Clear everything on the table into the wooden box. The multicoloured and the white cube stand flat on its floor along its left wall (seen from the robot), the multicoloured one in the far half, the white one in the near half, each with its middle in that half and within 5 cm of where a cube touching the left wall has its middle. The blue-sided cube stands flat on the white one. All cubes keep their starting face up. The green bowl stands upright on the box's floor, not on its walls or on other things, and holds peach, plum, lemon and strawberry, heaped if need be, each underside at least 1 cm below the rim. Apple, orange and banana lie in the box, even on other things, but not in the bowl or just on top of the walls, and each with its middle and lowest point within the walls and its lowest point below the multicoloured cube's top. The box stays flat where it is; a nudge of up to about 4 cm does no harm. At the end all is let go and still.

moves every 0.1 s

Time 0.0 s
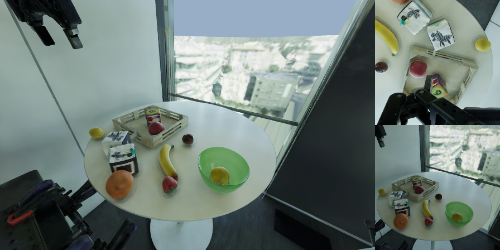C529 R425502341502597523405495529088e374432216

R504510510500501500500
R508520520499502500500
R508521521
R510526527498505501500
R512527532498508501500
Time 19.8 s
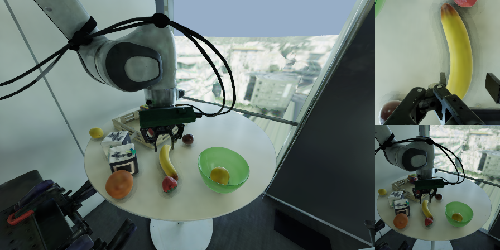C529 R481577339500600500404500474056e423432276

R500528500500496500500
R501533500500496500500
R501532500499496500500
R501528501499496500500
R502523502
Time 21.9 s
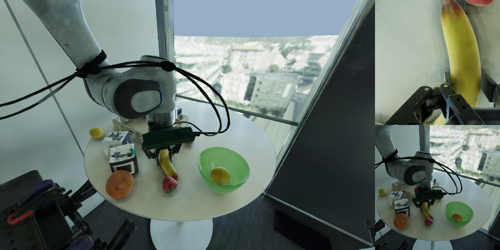C529 R480592338500600500405500468040e431439281

R501501502500501500460
R500500500500501500465
R499500499500501500466
R499500498500500500466
R499500498500500500466
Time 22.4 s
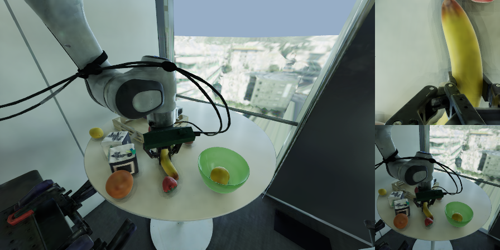C529 R481592338500600500405500469034e431438281

R499500498
R499500498
hold
hold
hold
R499500498
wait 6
R497488498
R496475497
R491457510500503500490
R487440525500505501490
R483439537500507501490
R482445544500507501490
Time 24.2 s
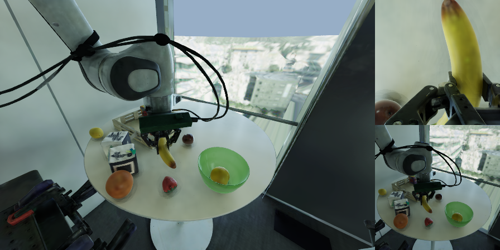C529 R479582342501600500404501472034e425434279

R482455546500508501490
R486469536500506502490
R487475537500507502490
R487477540500508502490
R485476546500508502490
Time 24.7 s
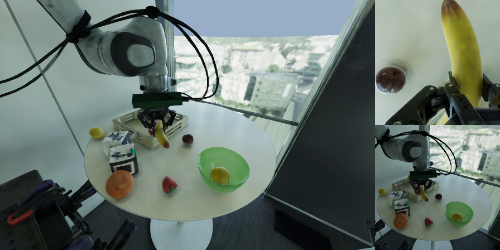C529 R474572355502600500402502479034e419432280

R486480540500507502490
R486482543500507502490
R486485545500508503490
R485485550500508503490
R487487543500506503490
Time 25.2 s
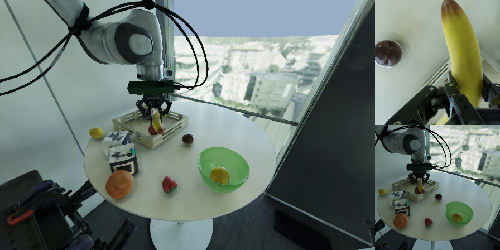C529 R469566370502600500401502489034e418433284

R487489545500507503490
R486489547500507502490
R485489552500508502490
R487491545499506502490
R487493546499506502490
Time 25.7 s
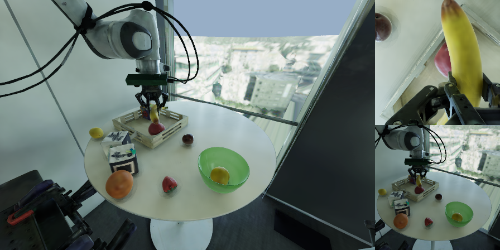C529 R463563384501600501400501497034e419437290

R488494547499507502490
R488495552499507501490
R490495544499506501490
R489499545499505501490
R489502547499506501490
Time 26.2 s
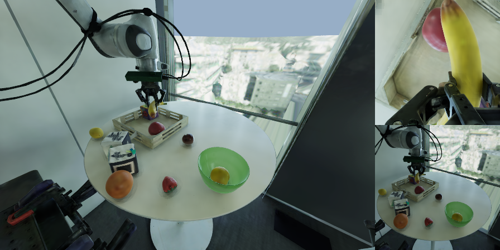C529 R459563398501600501400501504034e420442297

R488504551499506501490
R491503543499505501490
R492512540498504501490
R494521537498505501490
R493529537499505501490
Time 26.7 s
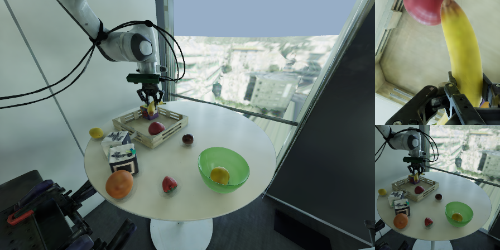C529 R455568410500600500401500510034e421450306

R495537530499504501490
R497538522
R500535517
R502522514
R502515512
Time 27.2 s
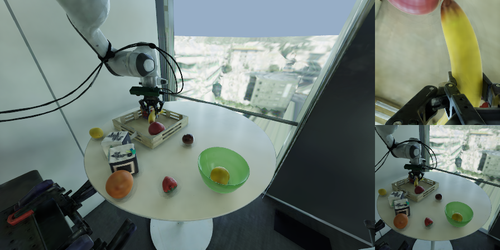C529 R453583413499600498401499513034e423459313

R501511511
R500509511
R499507510
R498506509
R498505508
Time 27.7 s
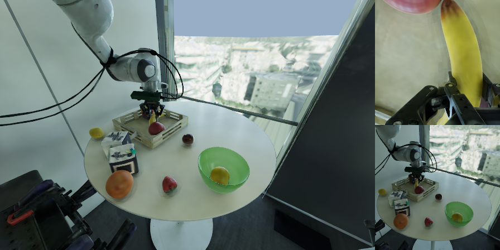C529 R453588413499600499401499513034e423462314

R498504507
R498503506
R498503505
R497503504
R497501504
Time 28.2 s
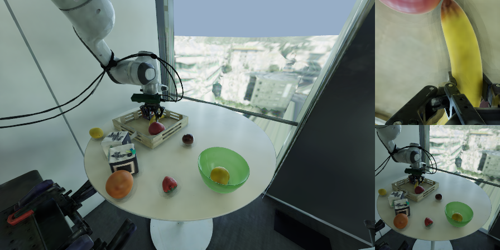C529 R453591413499600499401499513034e424463315

R497499505
R497498505
R497498505
R497498505
R497498505
R498498504
R499498504
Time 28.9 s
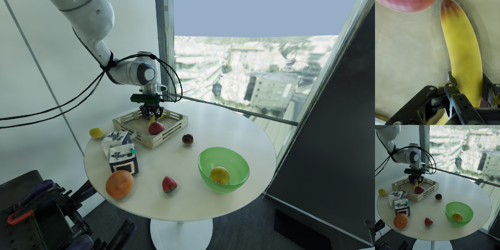C529 R453591413500600499401500513034e423463315

R500498503
R501498502
R501498502
R501498501
hold
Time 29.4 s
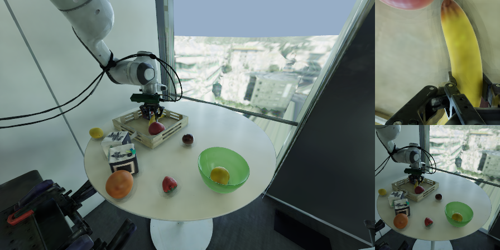C529 R453590414500600500401500513034e423463315

hold
hold
hold
R499500500500500500514
R499500500500500500513
R499500500500500500513
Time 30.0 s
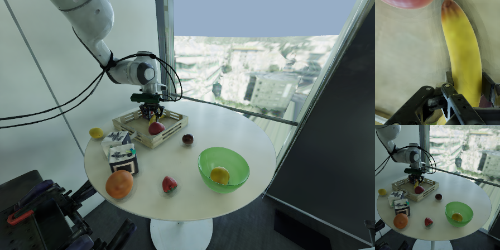C529 R453590414500600500401500513044e423463315

R500500500500500500506
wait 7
R498486496
R497472493
R502455486
R505442477499501500500
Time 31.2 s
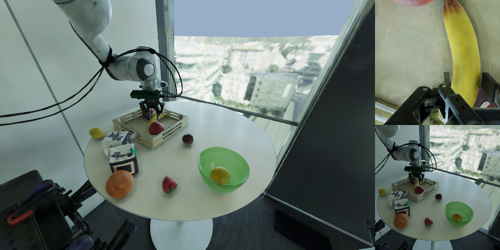C529 R454586415501600501401501513047e423461314

R513449465498503500500
R520461456498504500500
R524475450498504500500
R525486447498505500500
R524490447499505500500
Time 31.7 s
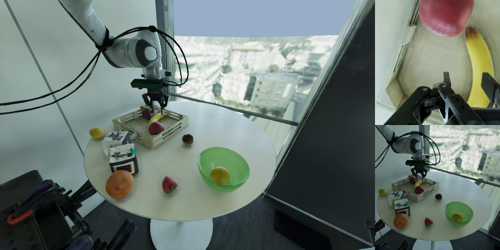C529 R464572403504600499402504520047e422450305

R523490450500505499500
R522490451500505499500
R521490451500505499500
R520491452501505499500
R521491452501505498500
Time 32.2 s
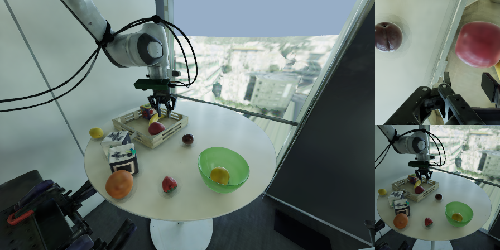C529 R475569388506600497404507529047e422444298

R521492452501506498500
R521492452500506498500
R521493452500506498500
R521493452500506497500
R522494452500506497500
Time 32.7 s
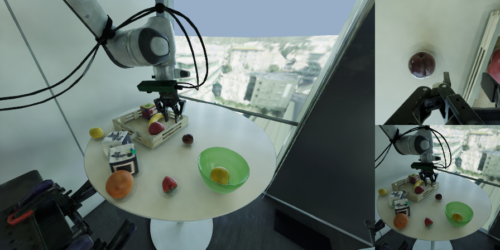C529 R486567372509599495408510537047e422439292

R522494452500506497494
R523495452500506497494
R523495453499506496500
R523496453499506496500
R523496454499506496500
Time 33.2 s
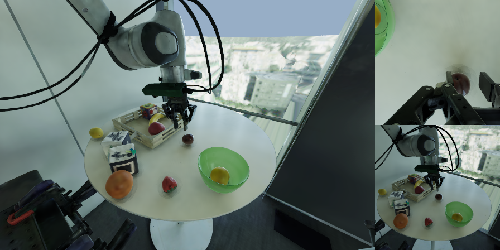C529 R496566358511599493412513545041e422437287

R522496454499506497500
R523497454499505497500
R522498455500504497500
R520498459500503497500
R513499468
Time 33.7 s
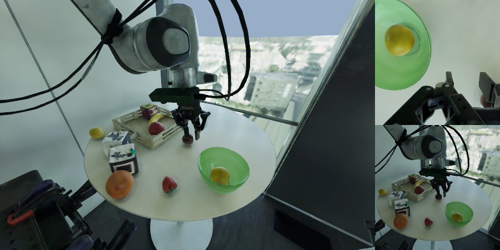C529 R507566342514599490417517553041e423435283

R510499473500501499500
R507499477
R507500479500499499500
R506500481
R504500483
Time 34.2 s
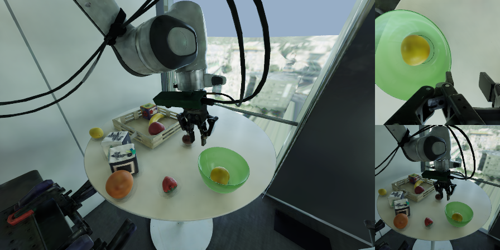C529 R511566335514598489419518556041e424435281

R503501485
R503501486500497499500
R503502487
R503502487
R502503487
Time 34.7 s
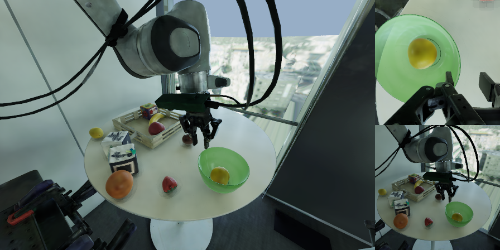C529 R513566332515598489420519557041e425435280

R501503489
R500502492
R499502494
R499501495
R498501495
R498501495
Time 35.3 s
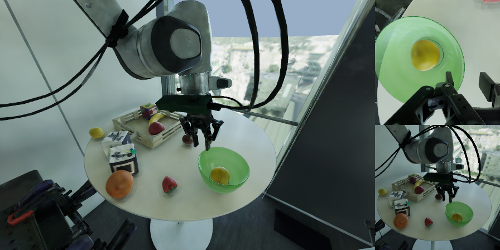C529 R514567331515598489419519556041e425435280

R498501495
R498500497
R497499499
R498498500
R498498501
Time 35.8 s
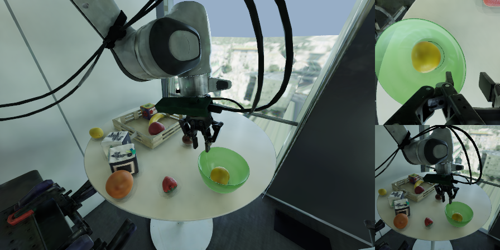C529 R514567330516598490418519554041e425435279

hold
hold
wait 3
R503509501
R505517502499501500500
R505517502
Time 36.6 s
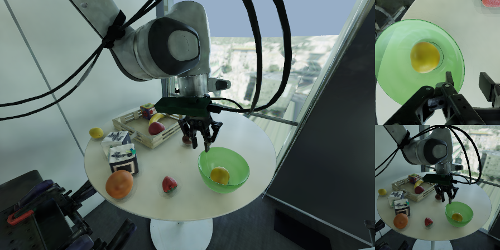C529 R513568330515598490418519554041e425435279

R505521502
R506522502
R507521502
R507520501
R507517500
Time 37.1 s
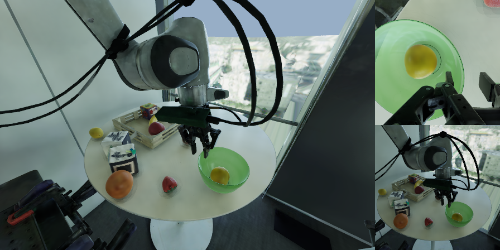C529 R513574329515598489417518553041e428437281

R506515500
R506514500
R506514500
R505513499
R505512499
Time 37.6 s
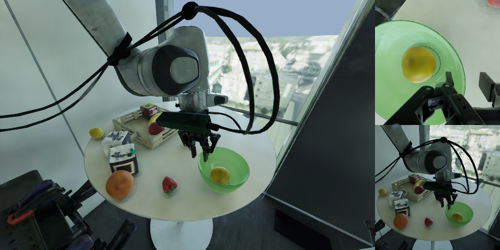C529 R513577329515598489417518553041e429438282

R505510499
R505507500
R505506500
R505505500
R505505500
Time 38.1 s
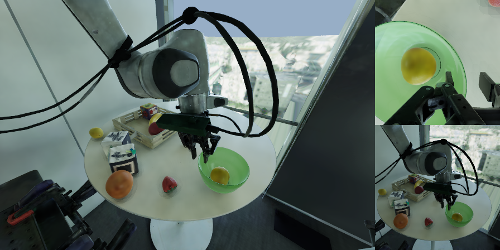C529 R513578329515598489418518554041e430439283

R504505501
R504503501500501499460
R503502502500501499460
R502500503500500500463
R501499503500500500472
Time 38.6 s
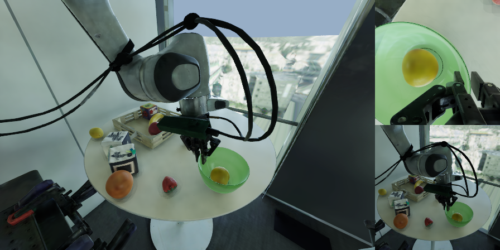C529 R514580329516598489419519555014e430439283

R500499502500500500482
R500499501500500500491
hold
hold
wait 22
R495489500
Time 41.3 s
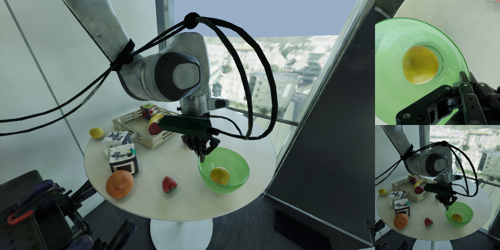C529 R515579329516598489419519555004e430439284

R492478500
R487472513
R482468525
R479468534
R477473540
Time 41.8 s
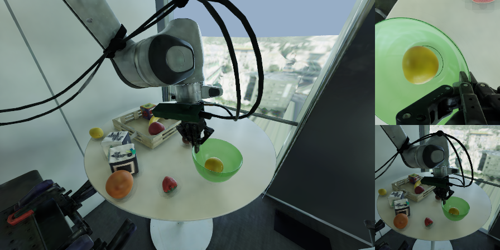C529 R509572335515598489418519554004e426437283

R479477542
R482479544
R491484532
R492485533
R491486535
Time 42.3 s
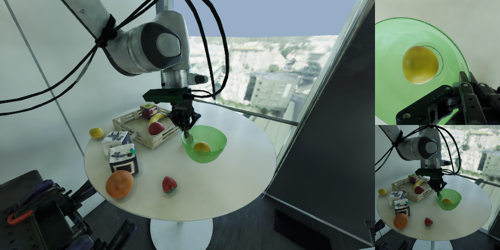C529 R500567348515598489418518554004e421435285

R488485541
R492488534
R491489536
R490490538
R488490543
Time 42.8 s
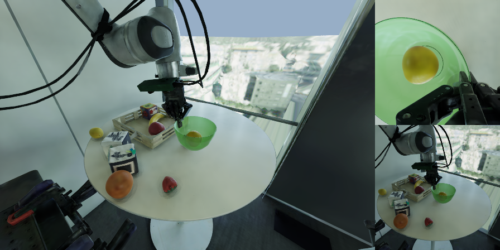C529 R493563359515598489418518554004e419436287

R492493535
R492494538
R492494540
R490493545
R494495537
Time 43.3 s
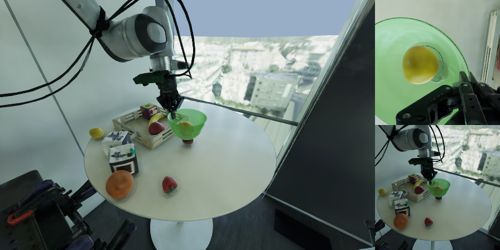C529 R486560372515598489418518554004e417437291

R493495539
R492495541
R489495547
R493496539
R493497541
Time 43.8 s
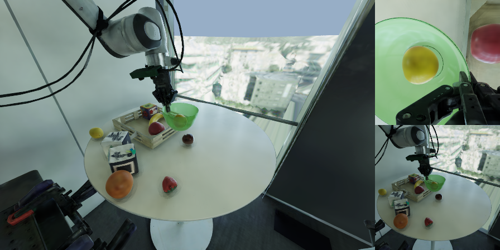C529 R479559384515598489417518553004e416440297

R493497542
R490496547
R494497539
R493498542
R492498544
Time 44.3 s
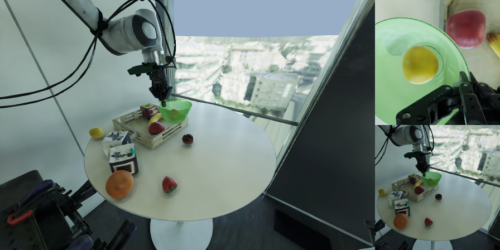C529 R472557396515598489417519553004e415444302

R490498549
R494499540
R493500542
R493501544
R490501549
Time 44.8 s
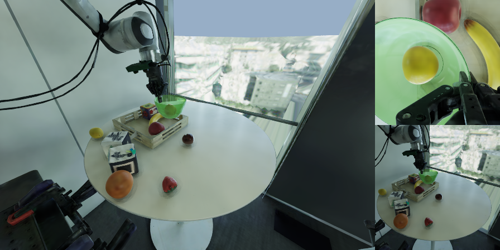C529 R465557408515598488417519553004e414450309

R495501541
R495510541
R495519541501503499496
R496521539501503499496
R500530531501502498496
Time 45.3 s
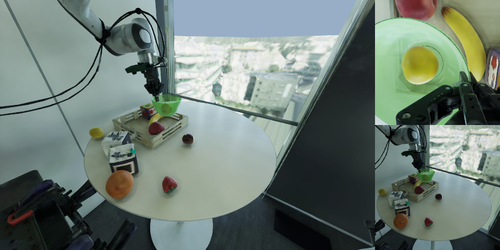C529 R459561419514598488417519553004e414459316

R505533523501502498496
R509533515502502498496
R512522513502502498496
R512518512503502497496
R512514511504502497496
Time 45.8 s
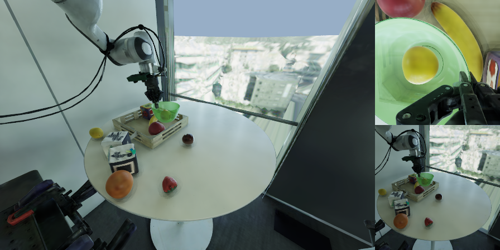C529 R458571421513598486417519553004e414466320

R512513510504502497496
R512511509504502497496
R511511507503502497496
R511510505503502497496
R510510504503502497496
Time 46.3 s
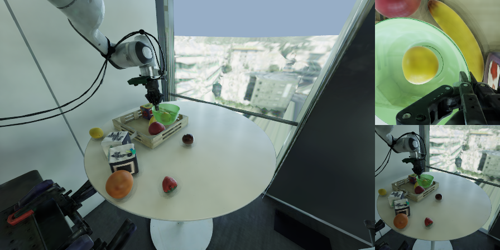C529 R458575421513598486417519553004e414467321

R510508504504502497496
R510508504504502497496
R509509503503501497496
R510506503503501497496
R510504504503501497496
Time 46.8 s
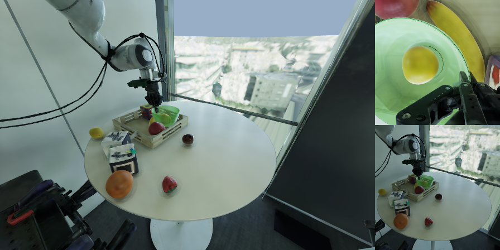C529 R457577420513598486417519553004e414468321

R510503505503501497496
R511502505503502497496
R511502505503502497496
R510502504503501497496
R507501502
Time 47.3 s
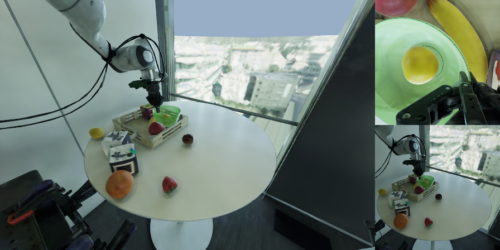C529 R459577421515598489418519555004e415468321

R504501501
hold
hold
hold
hold
hold
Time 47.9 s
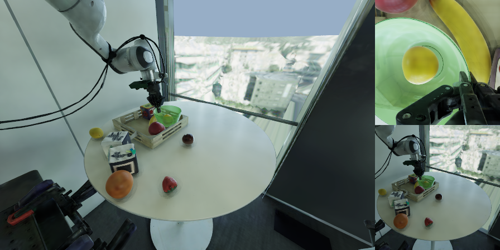C529 R460578421516598489419519555004e415468321

R499499500500500501522
R499499500500500501522
R499499500500500501521
R499499500500500500511
hold
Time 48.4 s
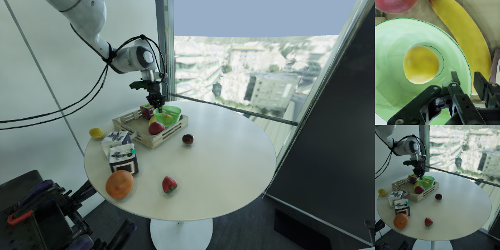C529 R460578421516598489419519555027e415468321

hold
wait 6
R496485498
R492470496
R489456485499499501500
R487447472
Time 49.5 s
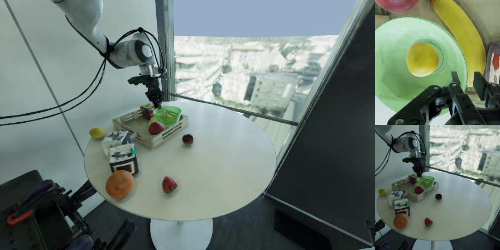C529 R459570422516598491419519555026e414463319

R488459457499498502500
R490474446499496502500
R492488438499495503500
R495497449500495503500
R496500449500495503500
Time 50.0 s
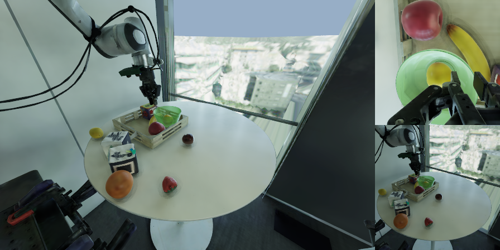C529 R457561407515598490417518553026e412448308

R495500449501494503500
R494499446502493503500
R494498456502494503500
R494497454502494503507
R494498453502494504507
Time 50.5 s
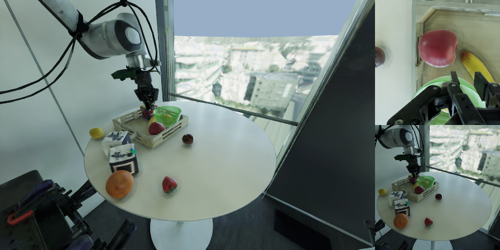C529 R457561392514599491414517549031e410439298

R494499449502494504506
R495499458502495504500
R494498457503495504516
R494498455503494505516
R493499451503494505516
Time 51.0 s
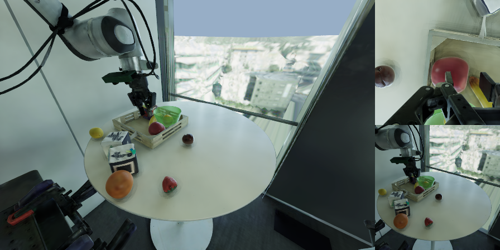C529 R456562376512599493411514544045e408432288

R495498459503495505508
R495498458503495504516
R495498457503494504516
R495499453503494504516
R496498461503495504510
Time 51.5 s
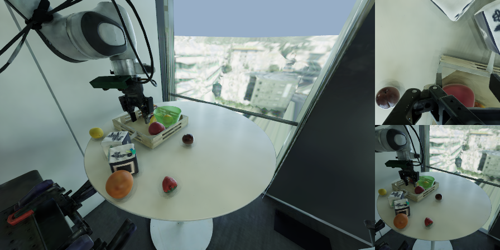C529 R455563362509599494408511539065e406428279

R497498459504495504516
R498498458504495504515
R498499453504495504512
R499499461503496503500
R498498460503496503508
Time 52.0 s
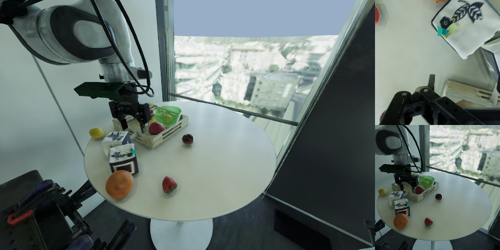C529 R454564345506600495406507533082e402425269

R498499459503495503508
R498500455504495503507
R499499463504496503500
R499499461504497503500
R499499460504496503500
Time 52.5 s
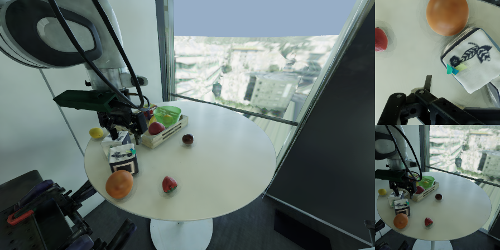C529 R453566330503600496404504529088e399423261

R500500458504496502500
R500499465504497502500
R500499469504498501500
R500499474504498501500
R501499477503498501500
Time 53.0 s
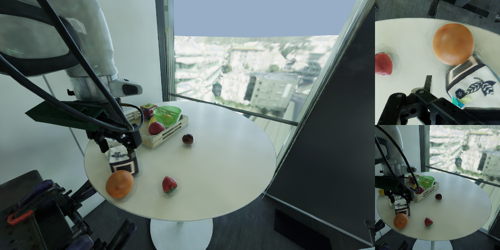C529 R452568318501600497403502526088e396422254

R502499480503498501500
R504498484503498501500
R504499487503498500500
R505499489503499500500
R505500489
